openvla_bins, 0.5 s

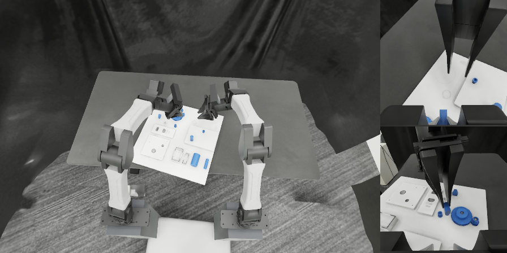R 48 -55 1011, -92 17 34, 2 -87 49, 30. L -48 -60 1016, 78 11 62, 23 86 -45, 9. Camera 961, 1 -49 -87

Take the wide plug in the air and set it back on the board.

128 128 128 128 128 128 103 139 122 126 128 154 142 0
